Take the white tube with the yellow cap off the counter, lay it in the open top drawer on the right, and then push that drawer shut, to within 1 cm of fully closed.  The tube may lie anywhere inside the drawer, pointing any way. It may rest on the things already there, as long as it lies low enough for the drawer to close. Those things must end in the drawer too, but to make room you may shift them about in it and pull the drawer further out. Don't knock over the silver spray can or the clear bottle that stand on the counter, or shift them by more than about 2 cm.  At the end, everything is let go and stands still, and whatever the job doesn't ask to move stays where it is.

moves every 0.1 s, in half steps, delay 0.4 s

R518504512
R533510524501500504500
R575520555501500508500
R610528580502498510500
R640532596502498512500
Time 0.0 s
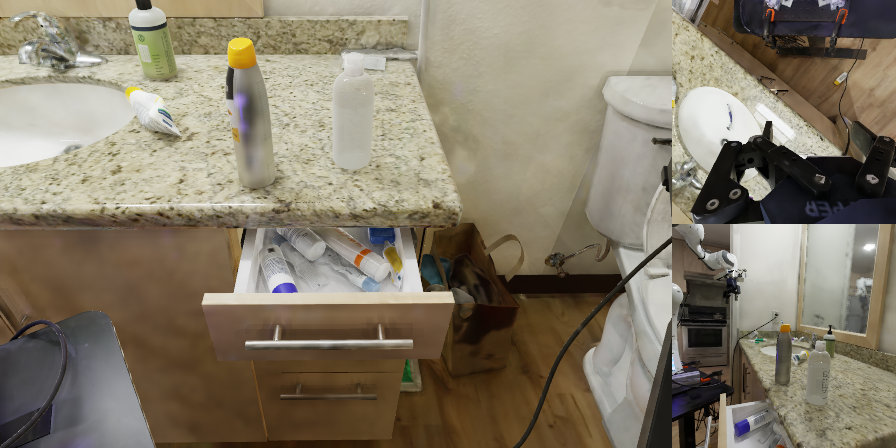C541 R311526355531595499425523438088e380444278

R652534600503498514500
R653534598503496514500
R652534594503496514500
R650534595505496513500
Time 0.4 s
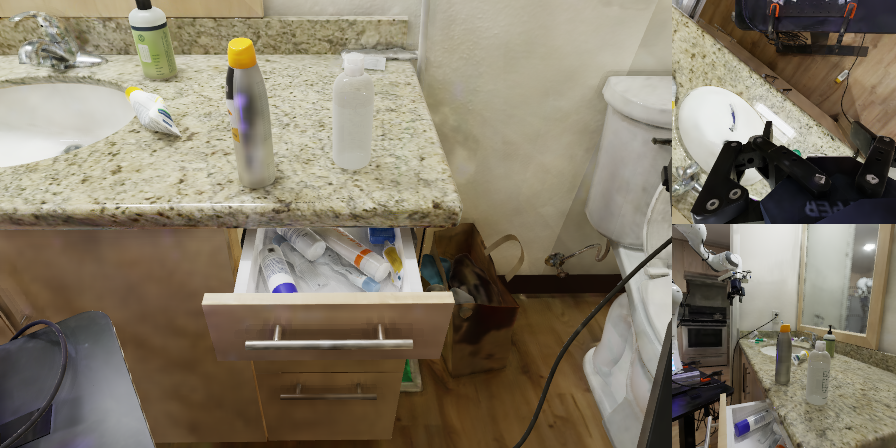C541 R317529361528596497423521439088e381444278

R646534596505494513500
R644536597503494514500
R643538599502494512500
R641542604502496512500
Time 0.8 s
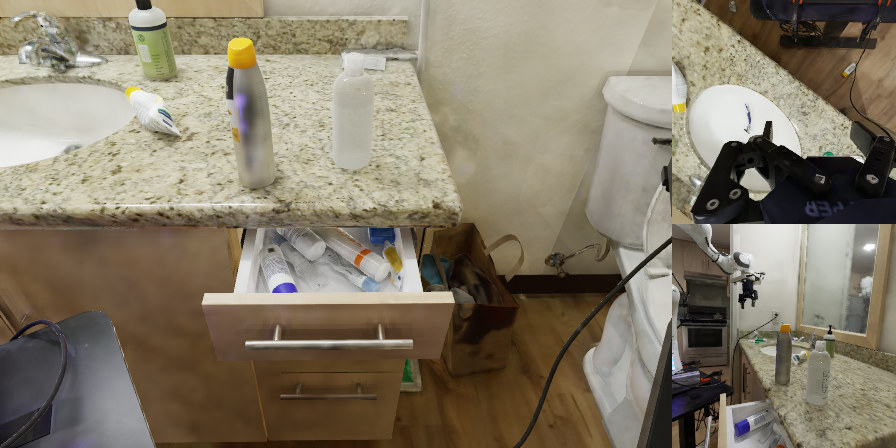C541 R343535380520598497421514440088e386444278

R638542608501496513500
R634540614499496513500
R631538619499496515500
R629544624499496515500
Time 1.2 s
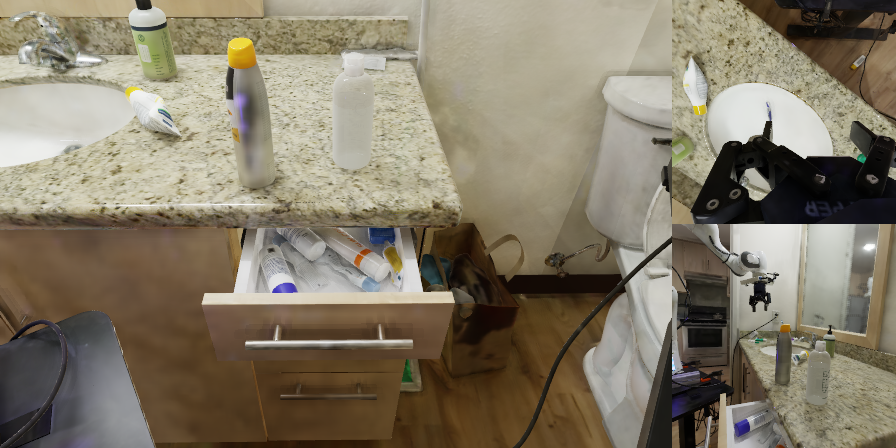C541 R364540392513599499421510440088e388444281

R630550626499496513500
R630564626500496511500
R628574627499496509500
R615582616500496504500
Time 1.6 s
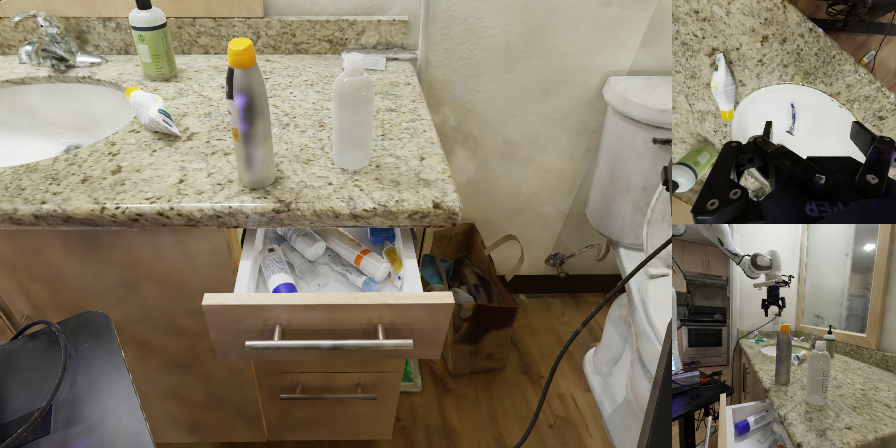C541 R389547408506600500421505439088e388446294

R604584608
R575568589
R551548571
R526524552
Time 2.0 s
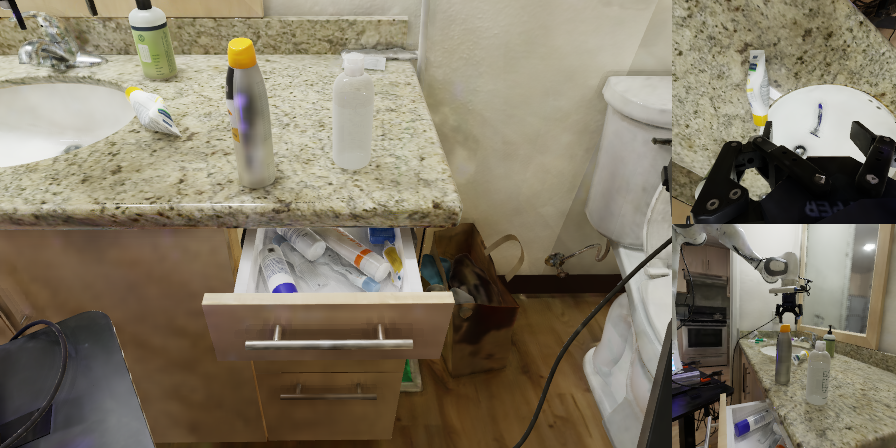C541 R410556422501600499421500439088e387451311

R510504537
R502494527504496505500
R501492519502496506500
R499492515
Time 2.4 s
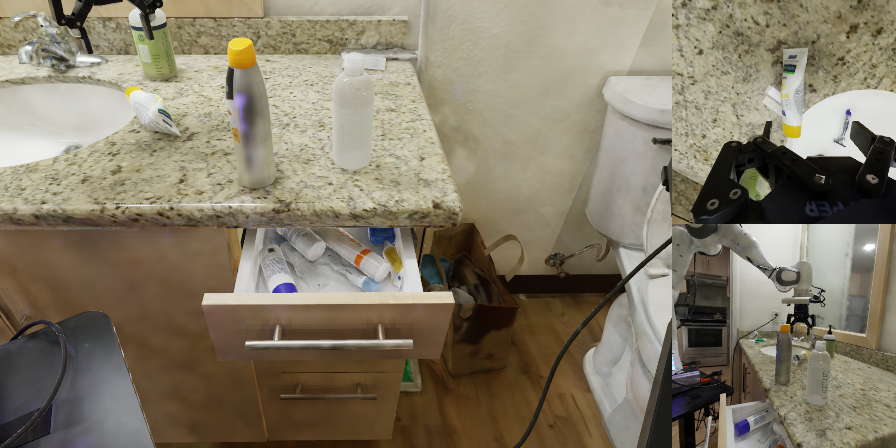C541 R421567431501600498421500439088e388458325

R501496513
R499498509
R497500503
hold
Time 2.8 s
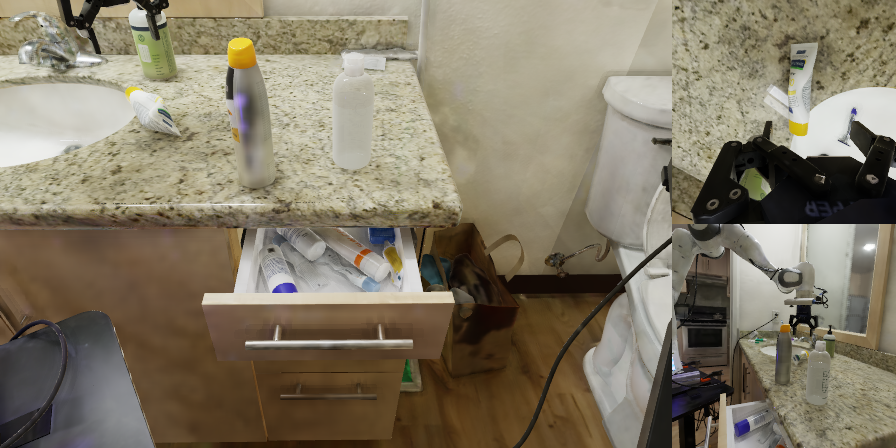C541 R422568435501600499422500438088e388460328

hold
hold
hold
hold
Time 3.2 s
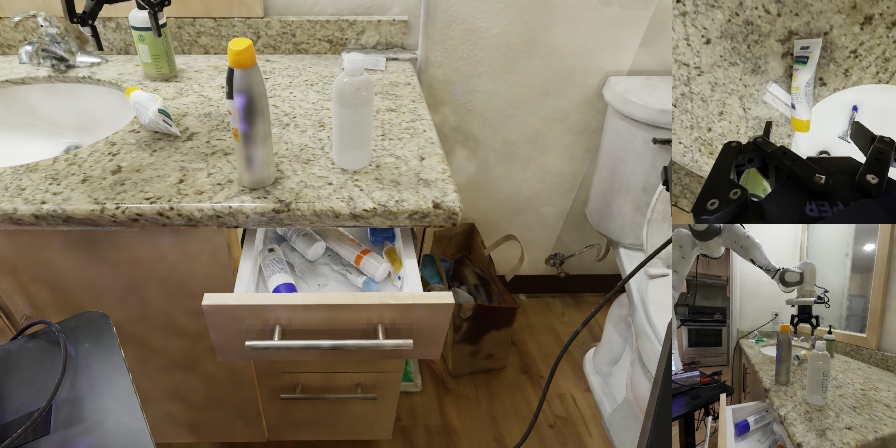C541 R423567436500600500422500437088e389461329

hold
R501504497e502500499
R501516497497502499500e510504503
R499534496495502498500e521508509
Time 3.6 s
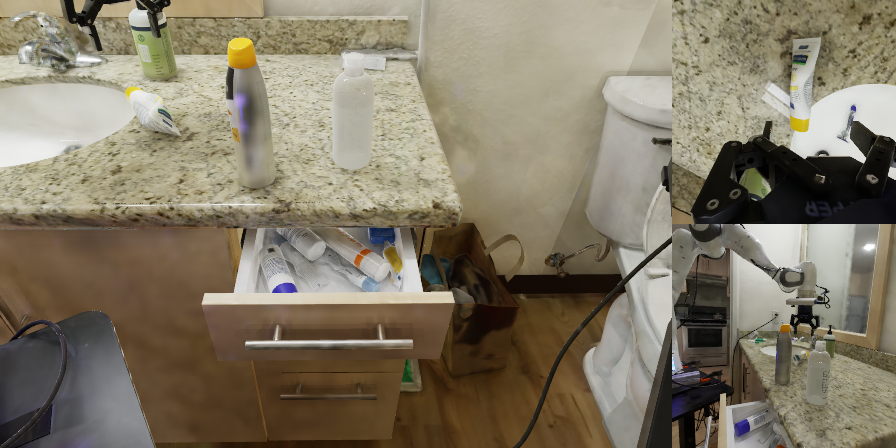C541 R422567436499600499422499437088e389461329

R500552496492502495500e534514515
R503564497493504492500e546520519
R502564506495506491500e557524519
R498556518499506492500e564524516
R496542527503506492500e568524510
R495524536509506495500e566522505
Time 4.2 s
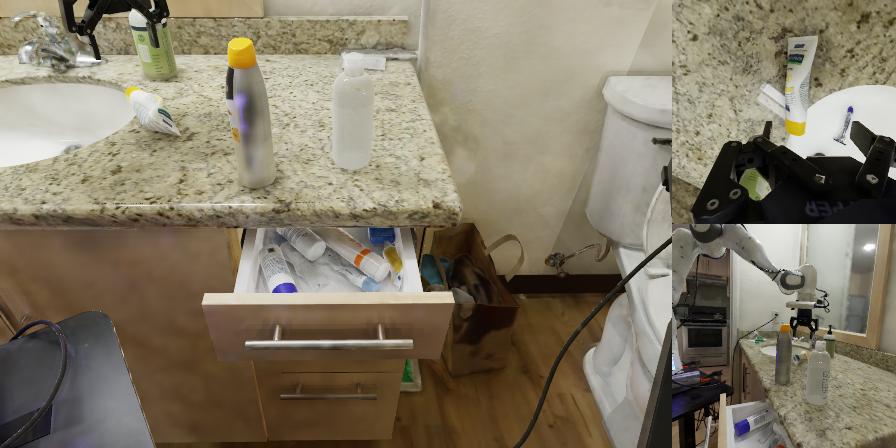C541 R421572435497600496423495437088e392462330

R494510539511506496500e561518498
R495500538513506495500e550514496
R495498532511506496500e533510496
R497502525509504495500e517506500
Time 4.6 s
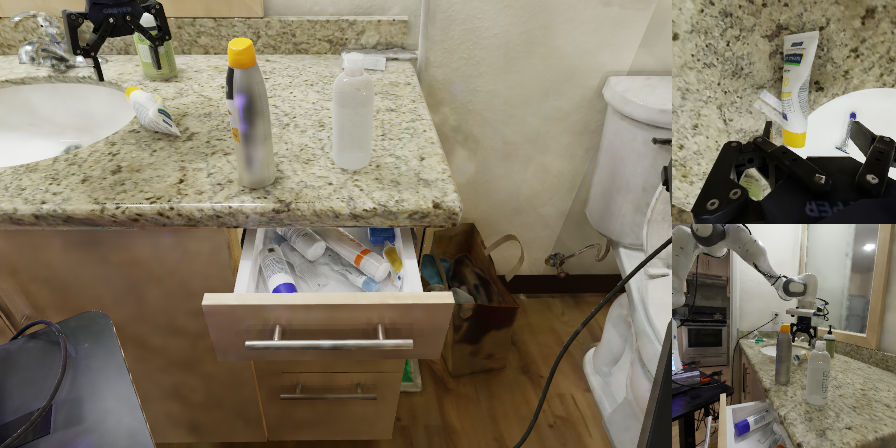C541 R420580435498600493422494438088e400465332

R496506519506502493500
R495508515506500493500
R494510513505500492500
R495508510505500492500
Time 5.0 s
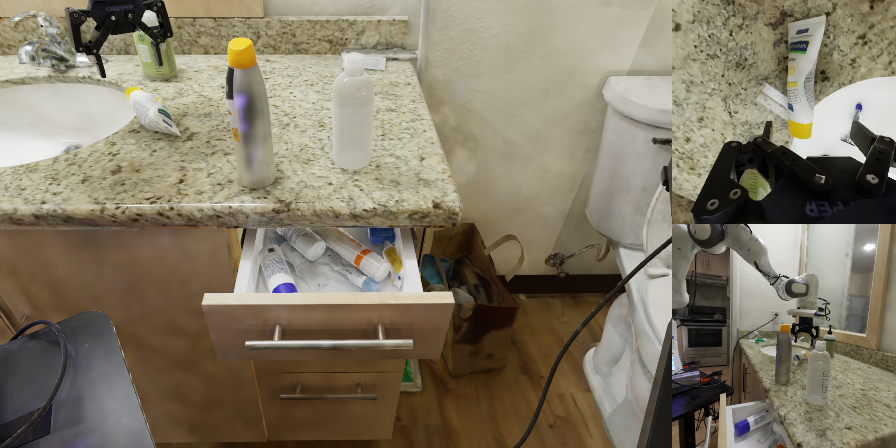C541 R419579439496600497420495440088e409467331

R496508506504500494500
R496506501
R497504497
R498502494
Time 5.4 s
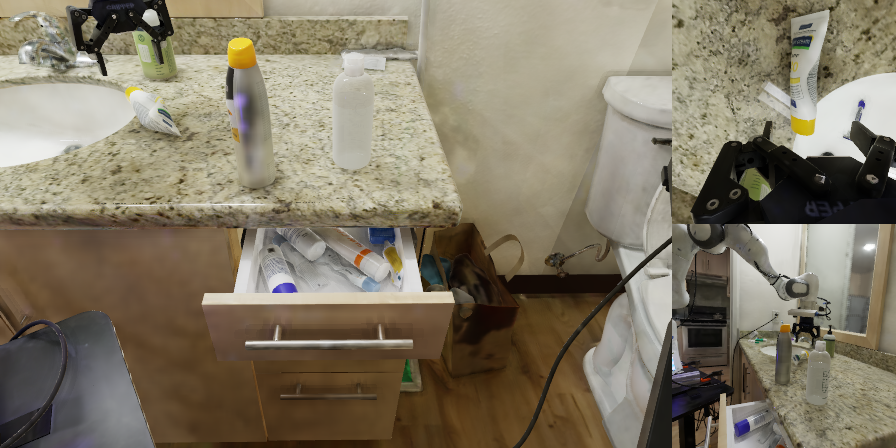C541 R419579440497600498420496440088e410467331

R498500494
R500498496
R500496496
R503494497
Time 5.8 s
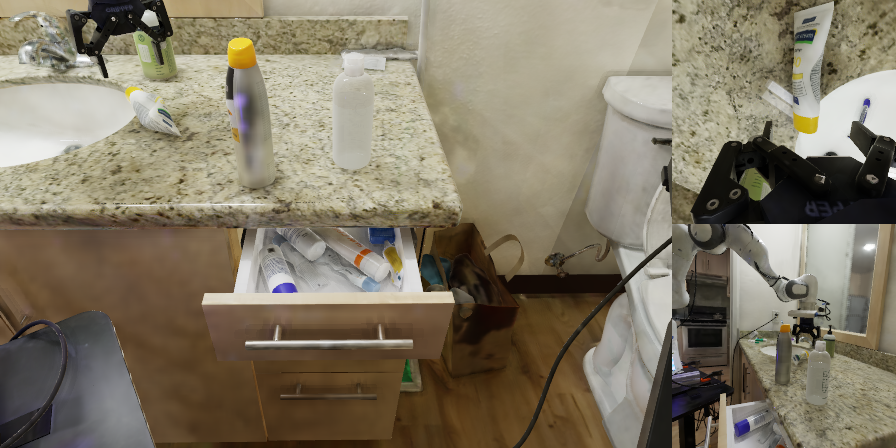C541 R419581441499600500420499440088e410468331

R503494497
R503494497
R502496495
R500498496
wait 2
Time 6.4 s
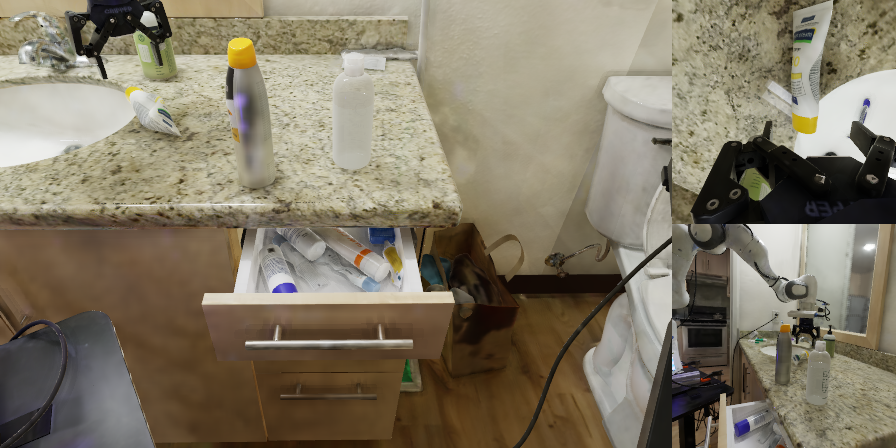C541 R418581441499600500420499440088e410468331

hold
hold
hold
R500514500
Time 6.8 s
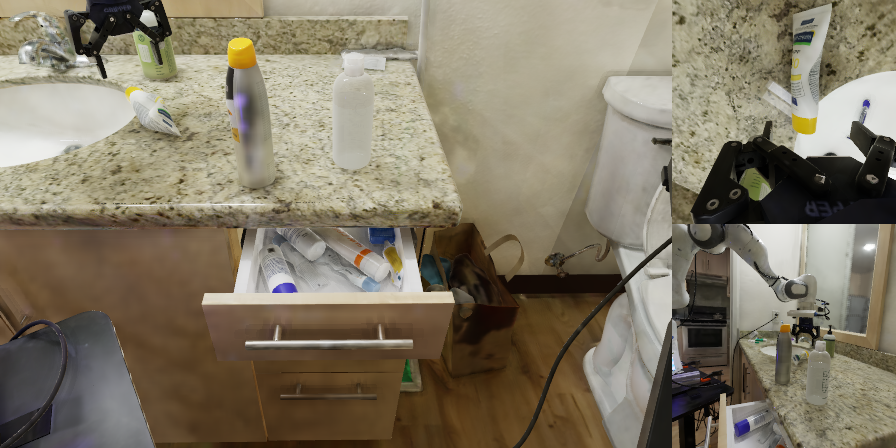C541 R419580441499600500420499440088e410467331

R500528500
R501548502
R501564504
R501566508500502500482
R500562511500502500482
R501552513500500500484
R499544513501500502495
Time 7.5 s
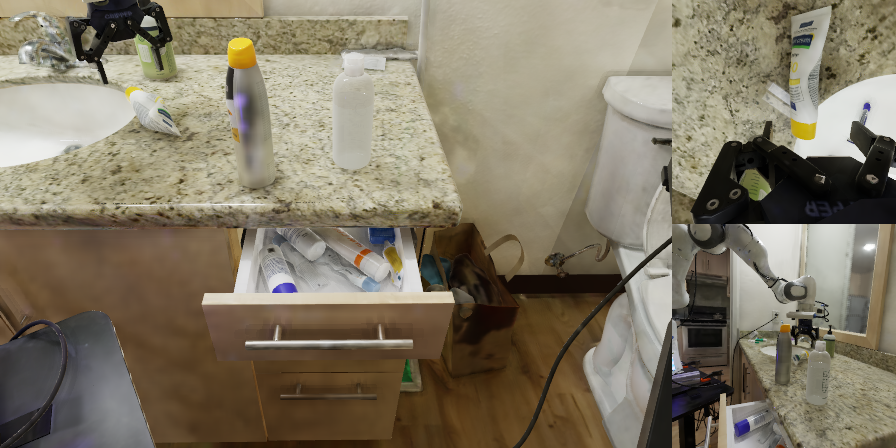C541 R419583439500600500420499440088e410468331

R501530513
R501520513
R501514513500500500460
R501512513500500500460
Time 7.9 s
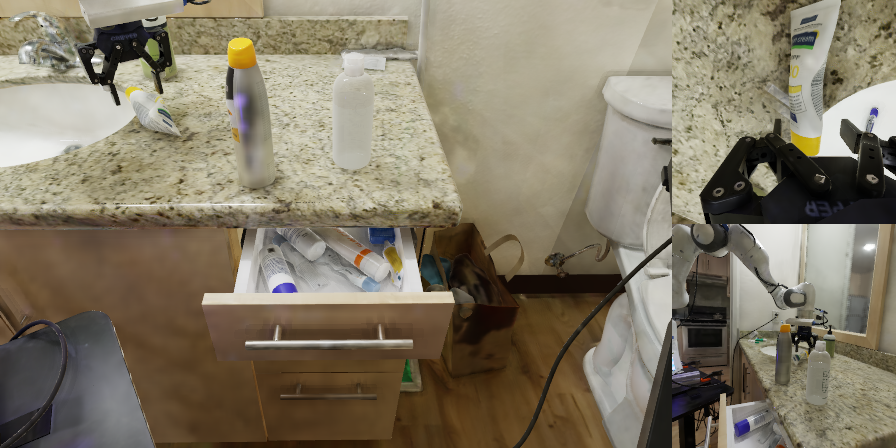C541 R419591439500600499420499440070e411470334

R501512513500500500460
R501510513500500500460
R501508513501500502460
R500504511501500502463
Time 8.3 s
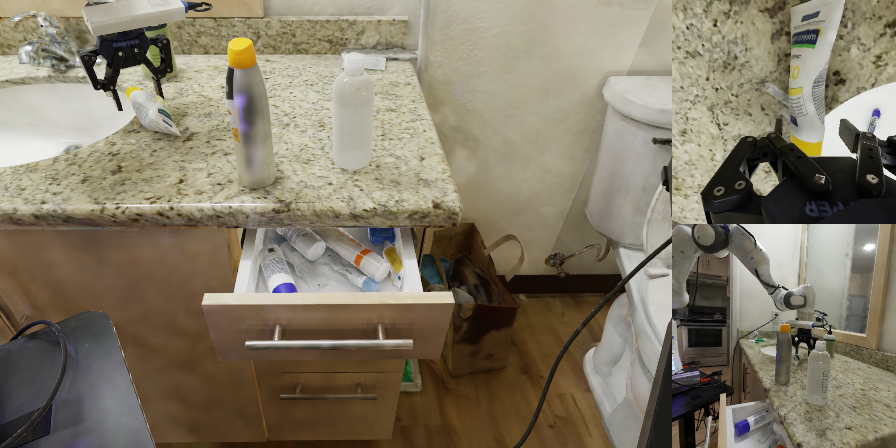C541 R419593439499600499420499440068e411471334

R500506506501500502464
R499506503500500500464
R499486492500502500490
R500468483498506501490
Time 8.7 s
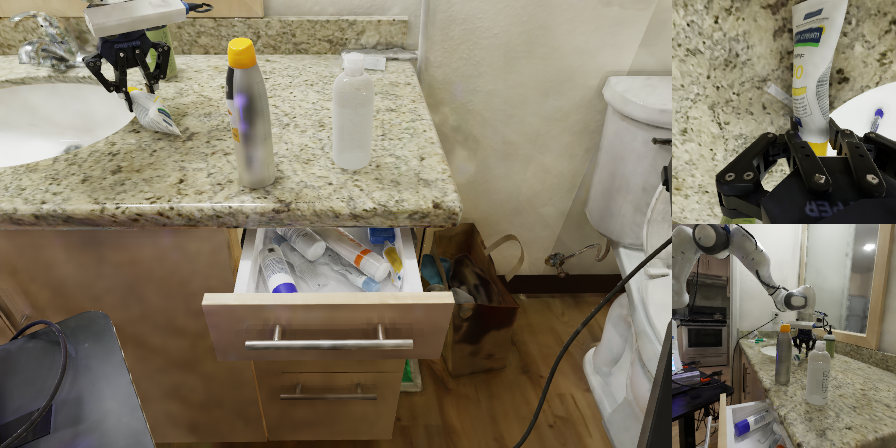C541 R419593440500600499420499440036e411472335

R505430457499516503490
R512394431497526503490
R517386395496540506490
R520392362496548506490
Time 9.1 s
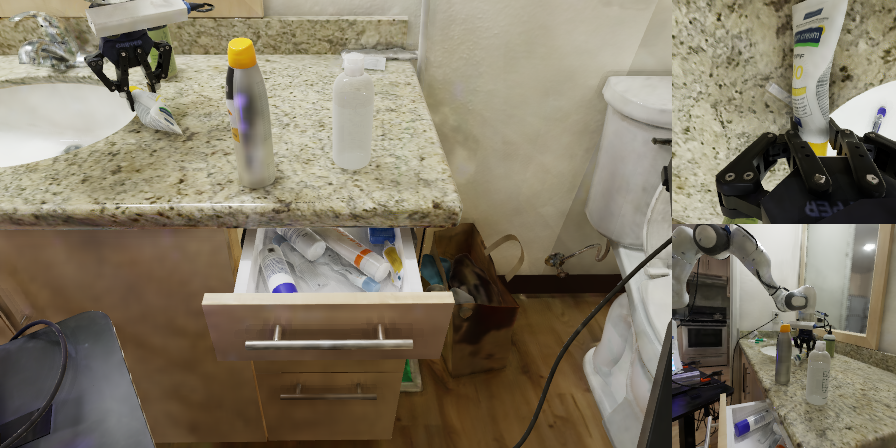C541 R419594441500600500419499441036e412472335

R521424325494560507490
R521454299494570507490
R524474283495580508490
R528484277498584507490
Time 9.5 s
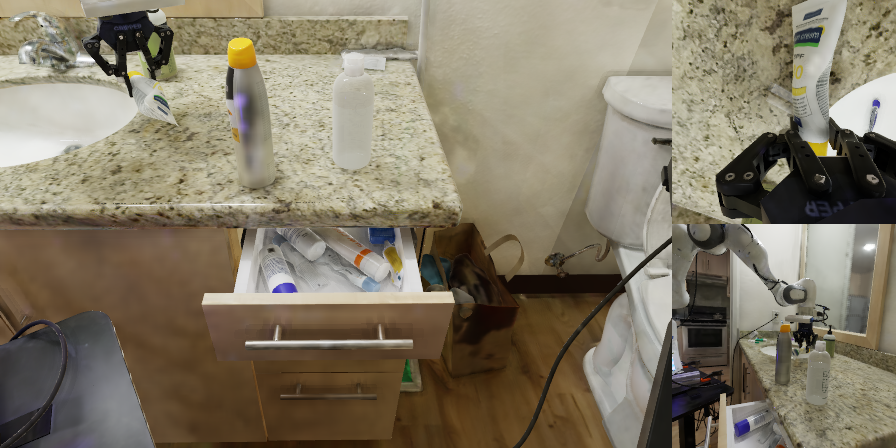C541 R422584437498600501412499452036e411467330

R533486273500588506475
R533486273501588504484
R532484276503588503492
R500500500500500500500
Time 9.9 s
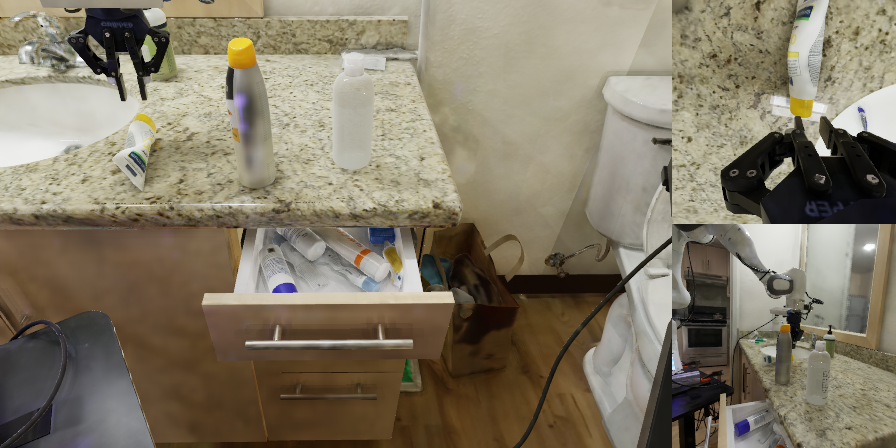C541 R426579418494600499402494479025e407456317

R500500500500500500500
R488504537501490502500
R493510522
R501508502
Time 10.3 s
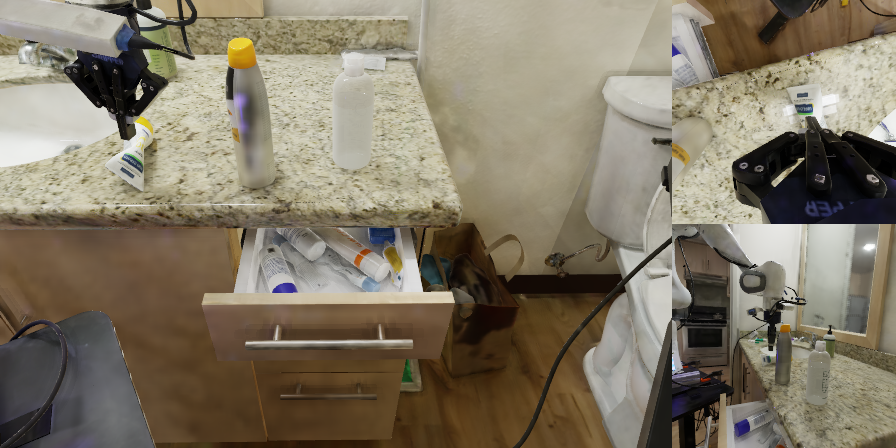C541 R433579388489599501404489524000e398448301

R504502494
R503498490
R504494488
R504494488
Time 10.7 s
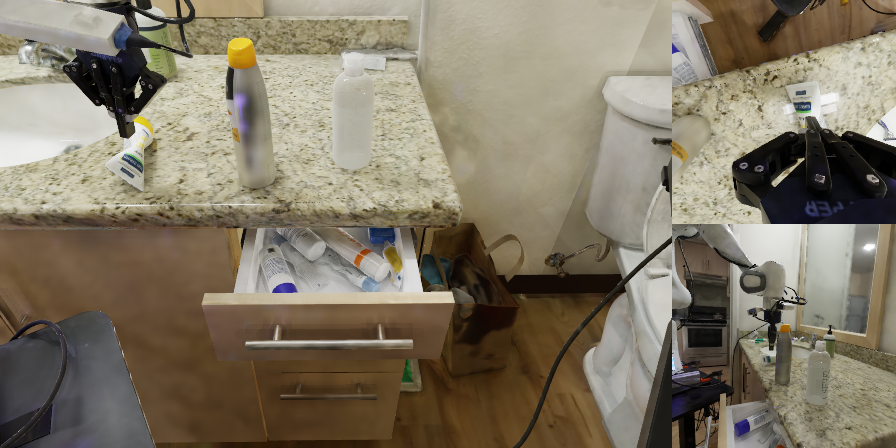C541 R432580391489599501403489522000e398448301

R499494498499494498540
R497494508499488496540
R486492531500478494540
R479492551499468492540
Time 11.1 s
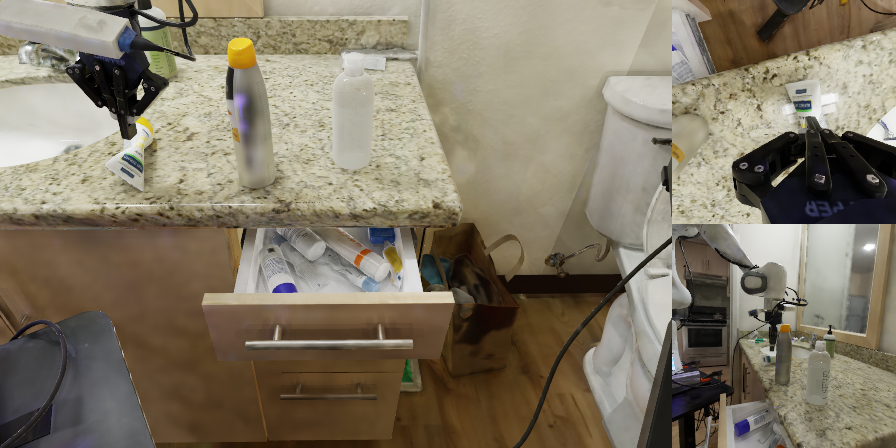C541 R432580392488599501403489522000e399448302

R470494567499460492540
R467498575499456492540
R469500574500458494540
R472502571498460494537
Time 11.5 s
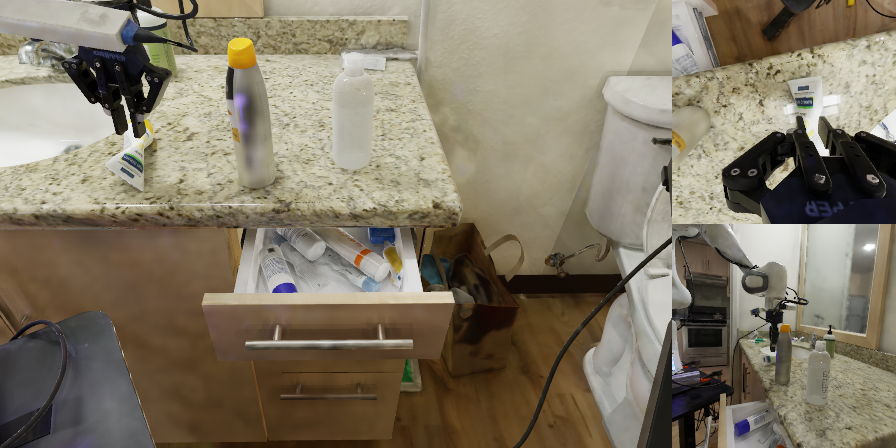C541 R433579394492600500402492516027e399448303

R478504555499468496527
R483504541497476499517
R490506523498484501508
R492504512496490501500
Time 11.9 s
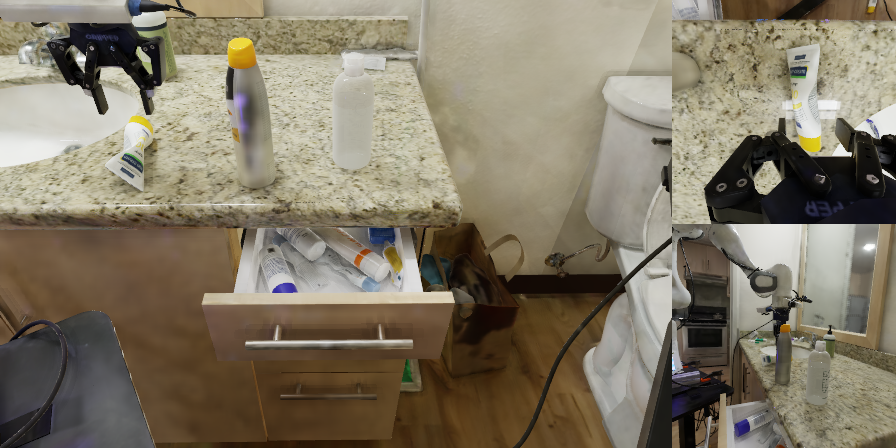C541 R429578404498600500400498496066e400450306

R493504505496494501500
R491502504
R491502504
R490502502
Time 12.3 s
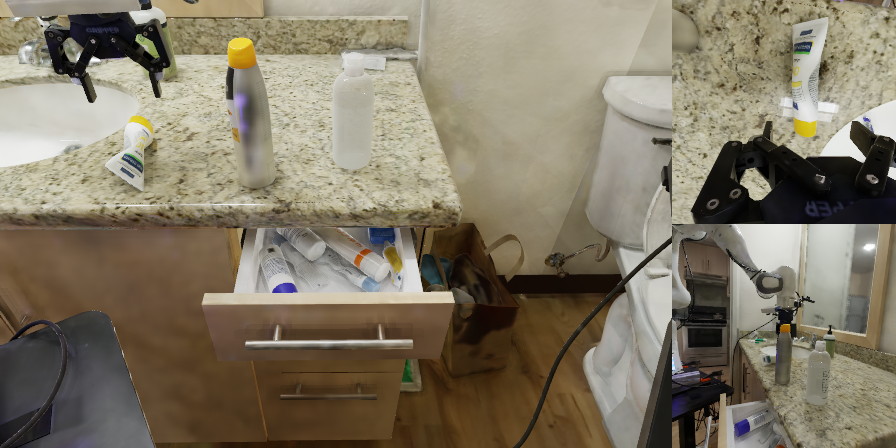C541 R427578409500600501401501485088e401452310

R493504503
R494502502
hold
hold
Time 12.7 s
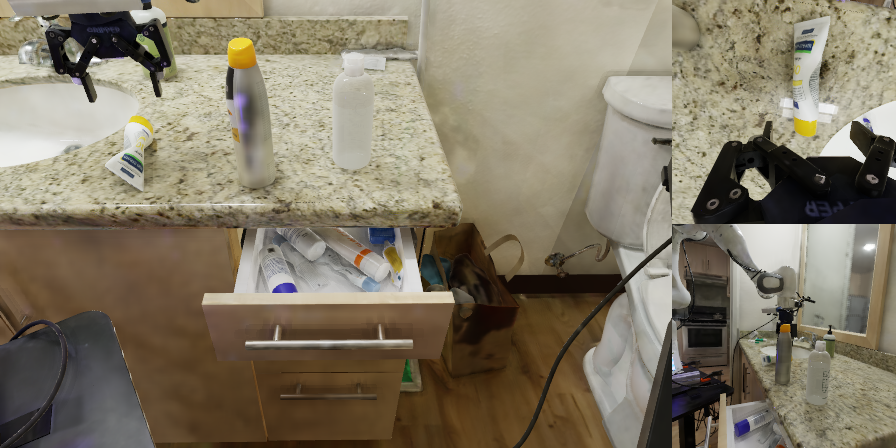C541 R427578410500600500401501484088e402452310

hold
hold
hold
R503516501
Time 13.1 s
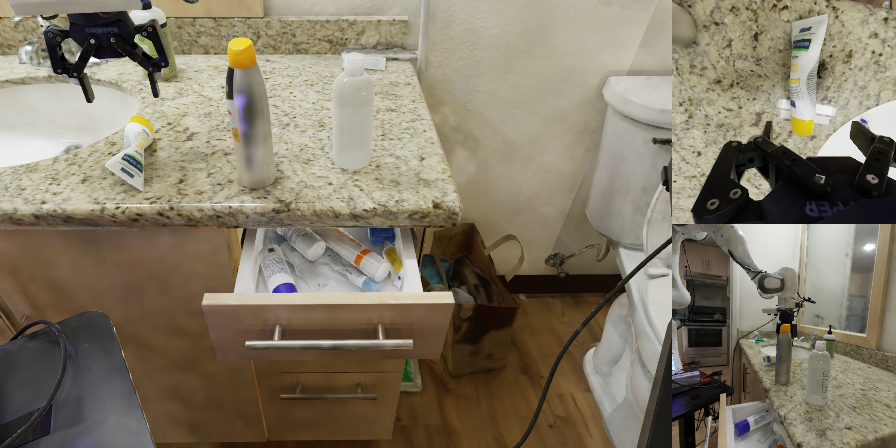C541 R426578410500600499401500483088e402452311

R504532505500502500500
R505556507500504500500
R507572512502506499500
R506572517504506499482
R504566516506506498482
R502552516506506498484
R501538515506506498495
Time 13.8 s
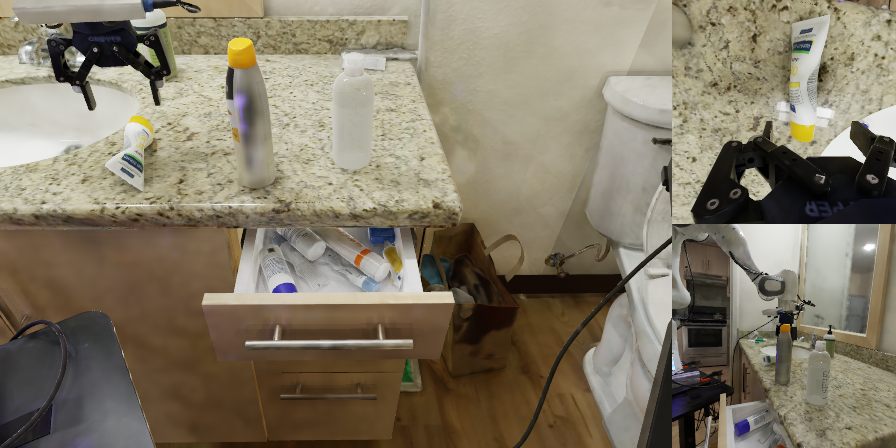C541 R426581409499600498402499482088e403453312

R503522514506506498500
R502510512506506498500
R504504511506506498460
R502502512506506498460
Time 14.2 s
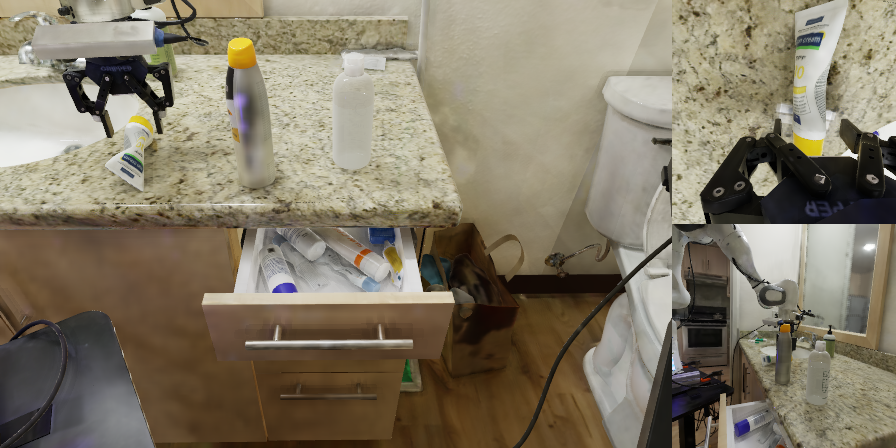C541 R426592410499600497402498483069e407457318

R502502510505506496460
R502504510505506496460
R500504506506504498460
R501504502504502499464
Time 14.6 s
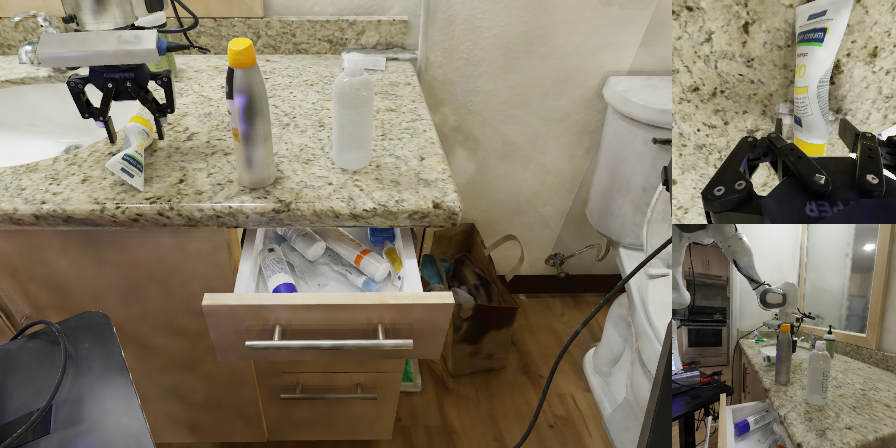C541 R426594410498600497401498483067e408458319

R499504498502502499465
R499504496500500500465
R499486492500502500490
R501470487500506500490
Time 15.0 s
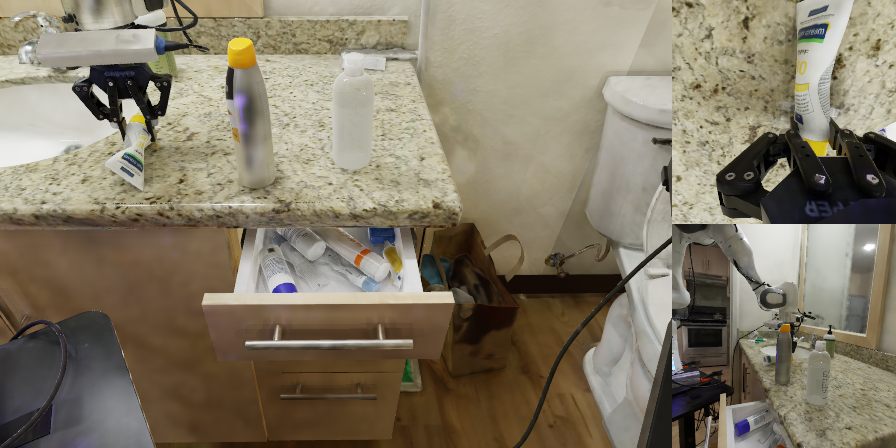C541 R427593412500600499401499485035e408458319

R502438478501510502490
R501406470499514503490
R500402466499514503490
R496410463497512503490
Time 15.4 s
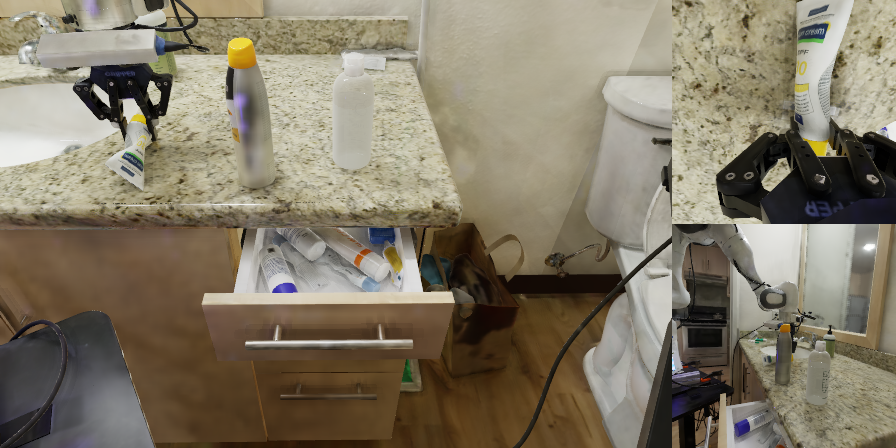C541 R427594412500600499401500486035e408458319

R491436465497508503490
R488460468495504504490
R487476473496502506490
R487482477496502506490
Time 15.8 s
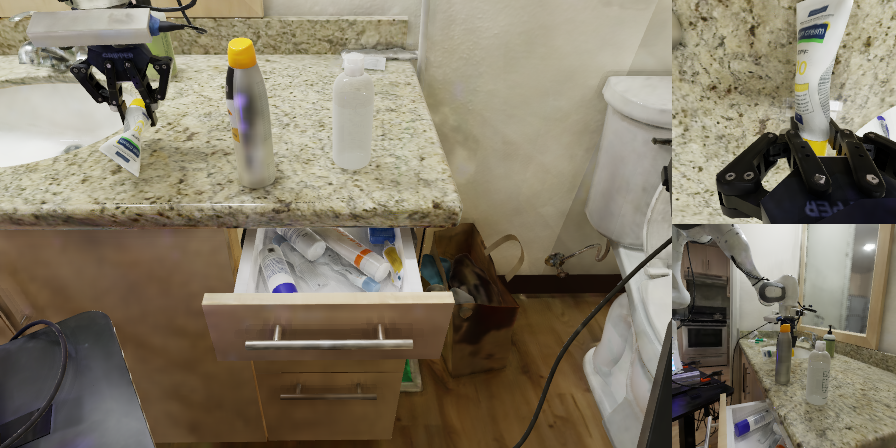C541 R429585412500600501400501491035e405455315

R488484479496502506490
R488482481496502506490
R492482484
R496484489
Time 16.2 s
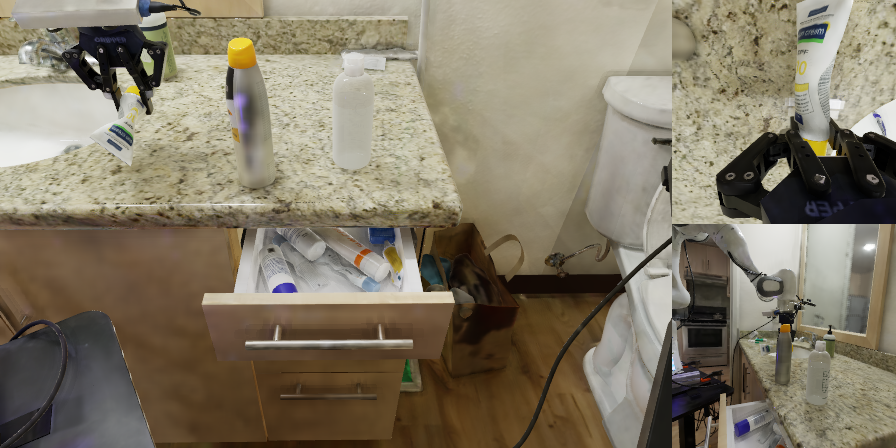C541 R429581410501600501400501493035e403453312

R498490494
R499498496
hold
R501504502
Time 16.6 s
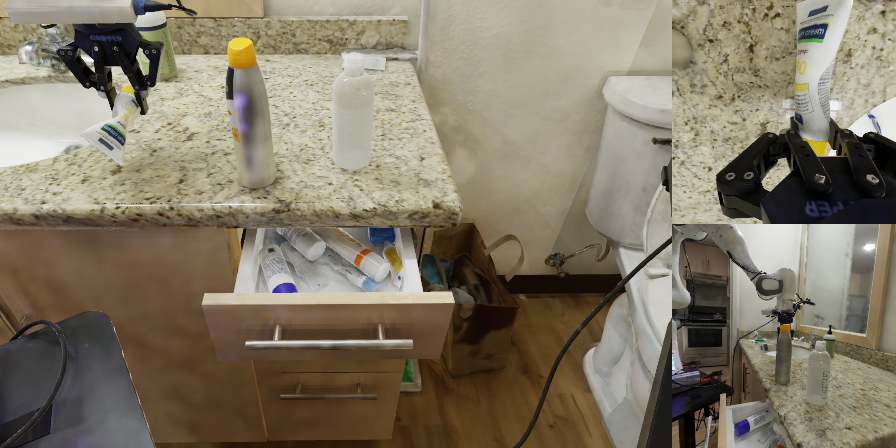C541 R428580408499600500400499495035e402452310

R501504504
R501502504
R501502504
R501502504
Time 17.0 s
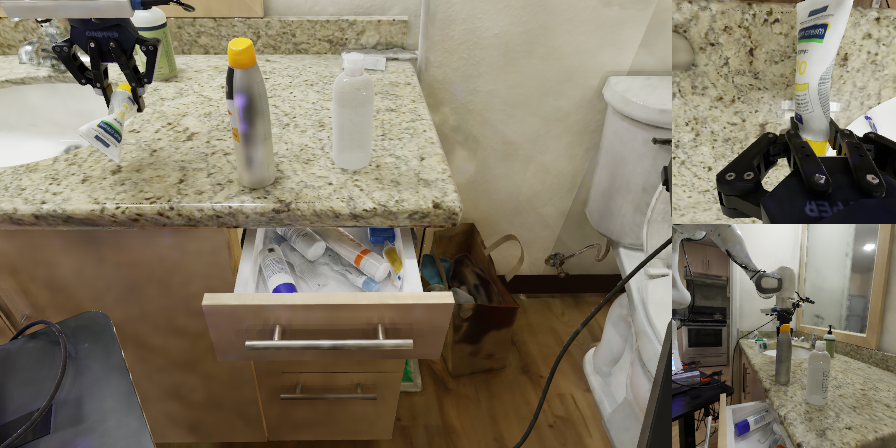C541 R427579407499600499400499494035e401451309

R501502504
R501502504
R501502504
R501502504
R500502504
R500502504
R500502504
R500502504
R500502504
R500500506
R502500506
R501500504
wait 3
R502500489500506500490
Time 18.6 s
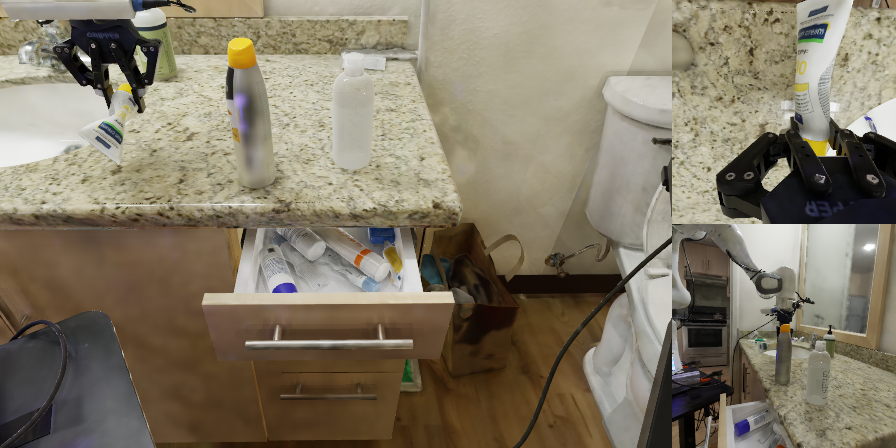C541 R427579407499600499400499494035e402451310

R505500474501514502490
R512498436501532504490
R519498398500550504490
R523494360501566504490
R525488336501576502490
R522484322503582501490
R521482316503584501490
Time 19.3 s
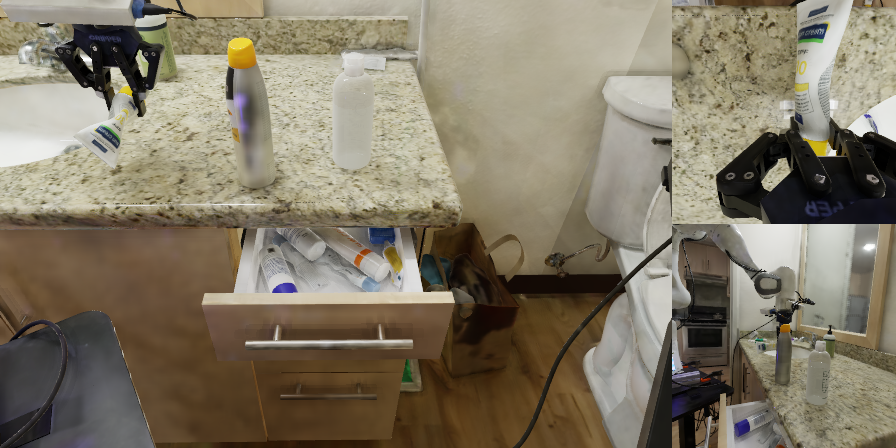C541 R428580405495600500400495502035e401451308

R527482318504584500490
R533482324504586499490
R557486347506584498490
R574488369506582498490
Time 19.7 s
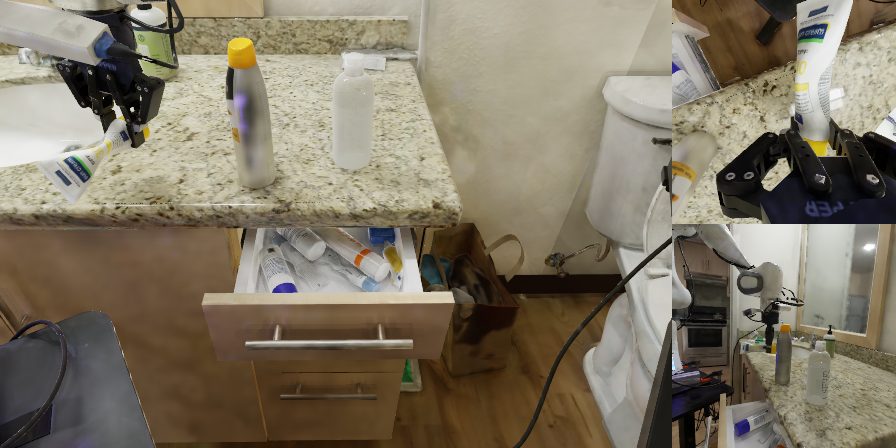C541 R432580386489599502408489537035e395447298

R601490406506576500490
R620494434506572500490
R634498470504562500490
R642502497503556503490
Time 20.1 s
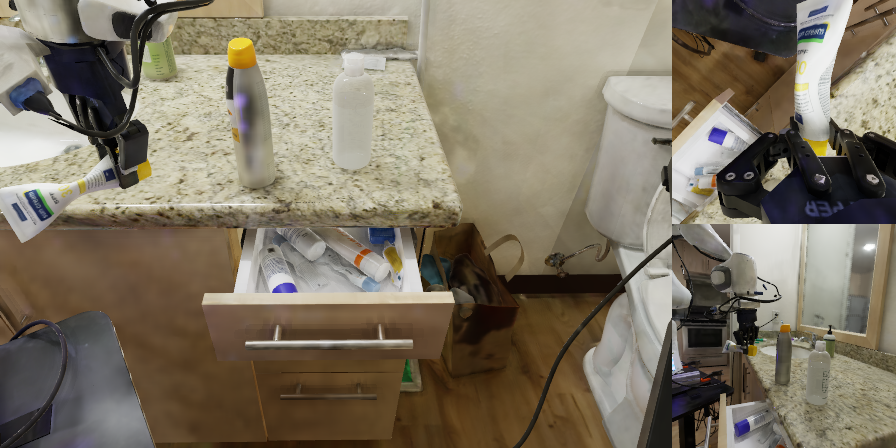C541 R438579366489599507427487567035e386444287

R649506520503548503490
R655512530501544504490
R659516533501542504490
R660518533500542504490
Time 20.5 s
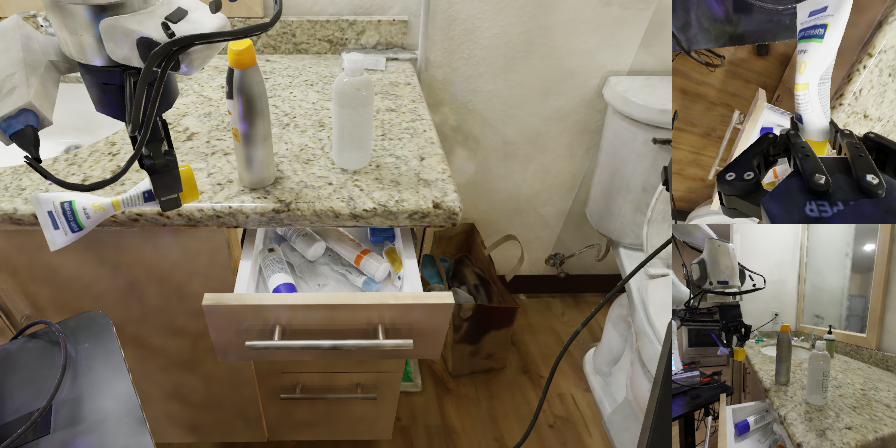C541 R458577354494599516458483589035e387444284

R650518528500538504490
R638516524499534503490
R603514518497526503490
R575510512495520504490
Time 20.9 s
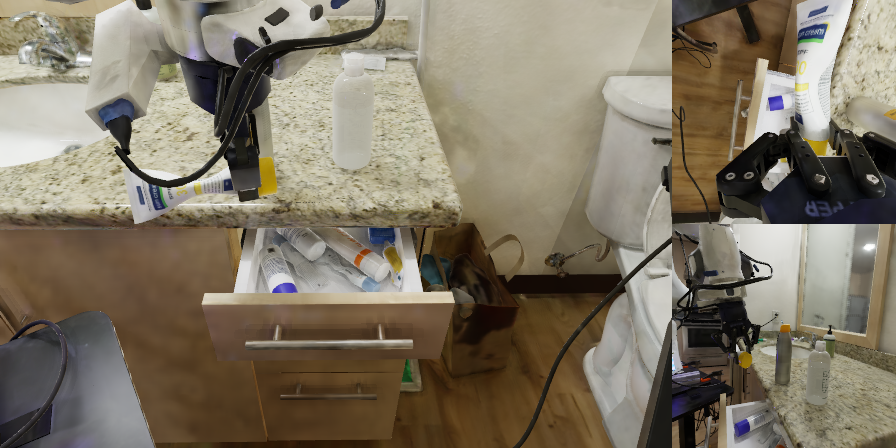C541 R480576358497598520479479596035e401446290

R541508506494512502490
R518504497494508502490
R503502492493504503490
R500500489493504503490
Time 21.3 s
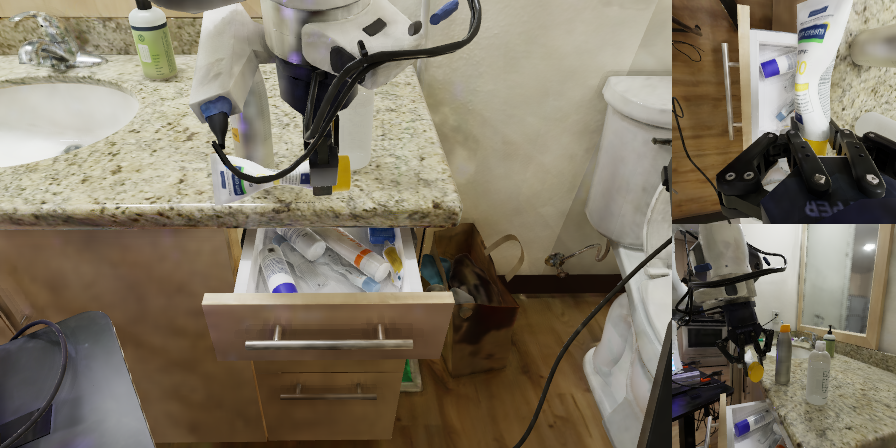C541 R500577362500597523494477597035e414451296

R498498490493504503490
R498500488493502503490
R498500490
R497500493
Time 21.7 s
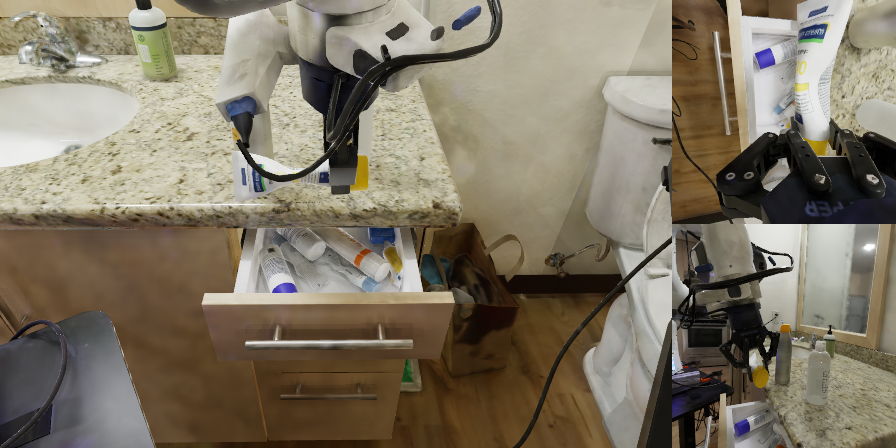C541 R504578363500597524497476597035e417452298

R499500496
hold
hold
hold
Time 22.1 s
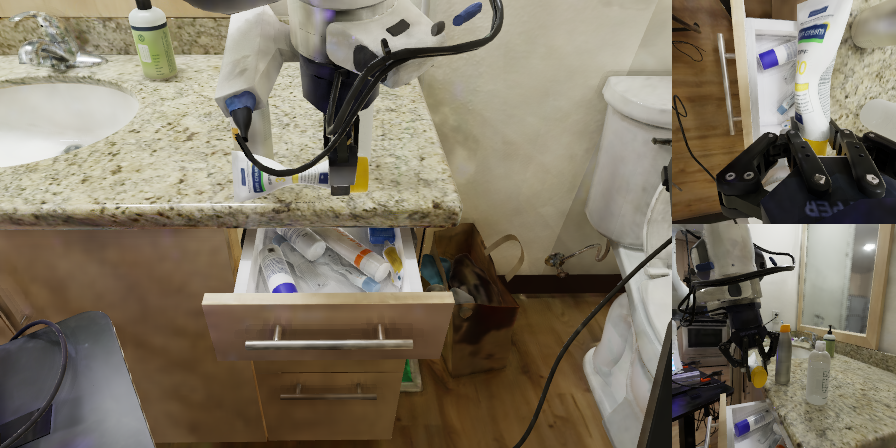C541 R504578362500598521498479598035e417452298

R511510496498502494490
R521520494494504490490
R543540488488508479490
R560556488483510468490
R551554493487508471490
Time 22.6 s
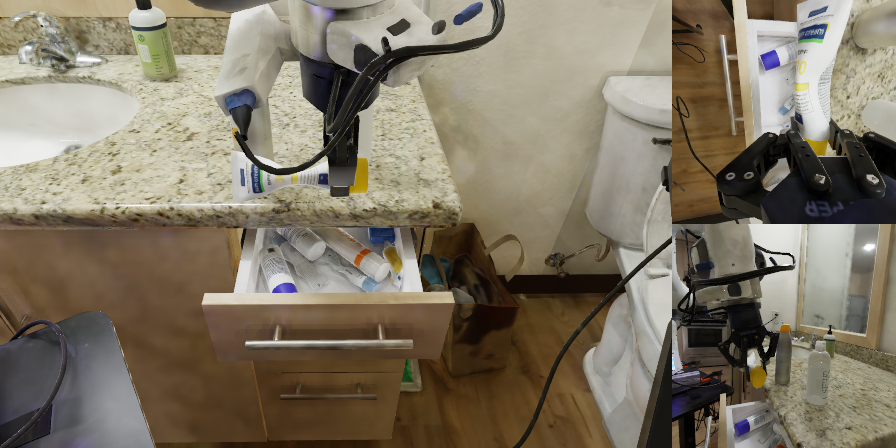C541 R503578362499598520498480598035e417452298

R550560496487508471490
R555562492485510467490
R547550495487510471490
R543556501489510472490
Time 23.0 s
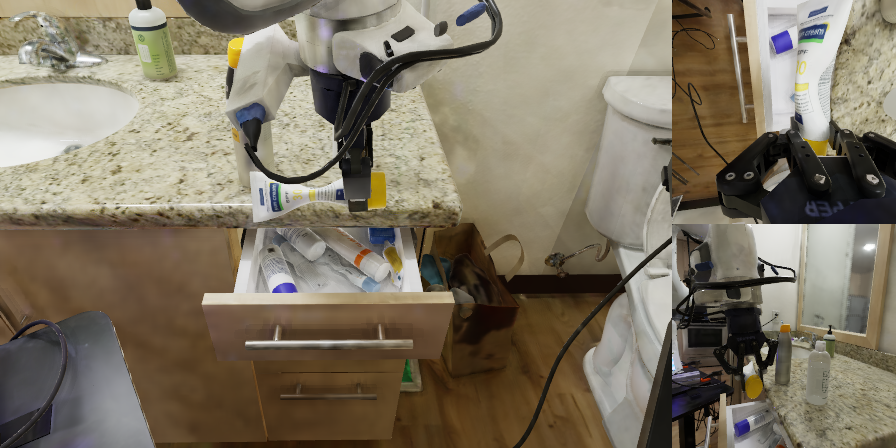C541 R510582358509599512500488599035e420454300

R545560504490510469490
R541566508494508468490
R534574510497506469490
R527576513500504472490
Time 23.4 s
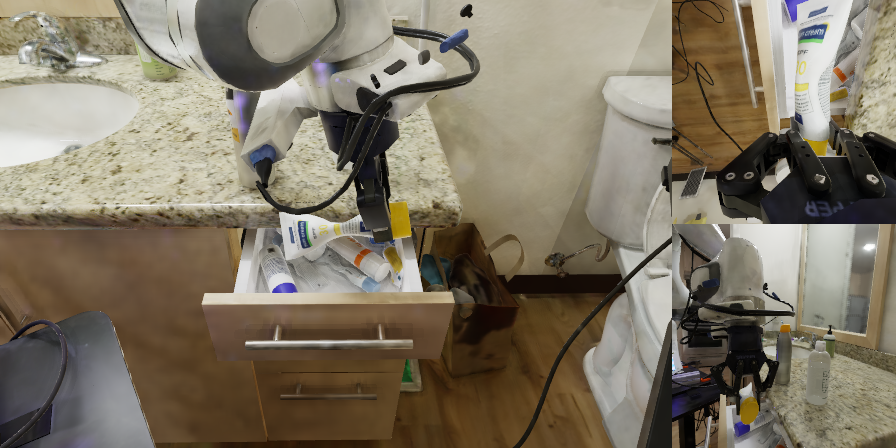C541 R517590355522598502504497600035e423458305

R523576515500504472490
R519558504502502478490
R517542494502500482490
R513522478502498489490
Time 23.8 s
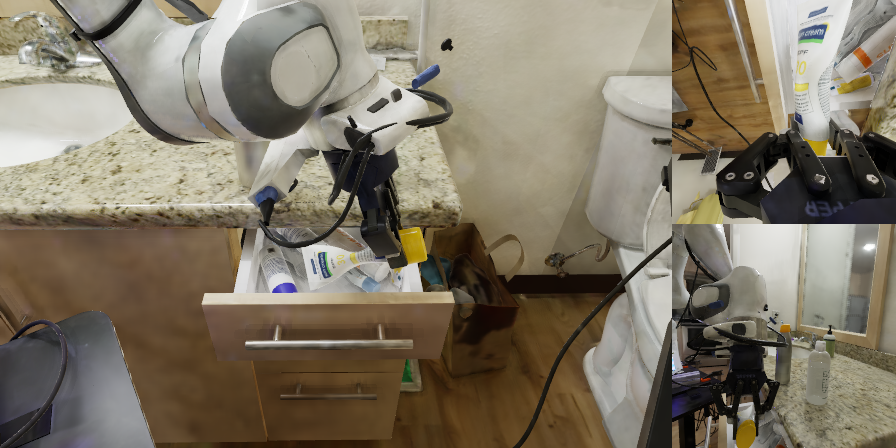C541 R522601353537593494511502599035e425465317

R510508466503498492490
R504502455505498496490
R496500450
R489502455
